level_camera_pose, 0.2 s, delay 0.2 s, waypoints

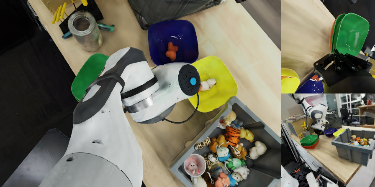R -30 742 177, -40 90 17, -83 -44 34, 3. Camera 863, 0 98 19, 100 0 0
R493685294460590517417456534003

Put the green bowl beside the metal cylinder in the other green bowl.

R491689293461591516416458534000
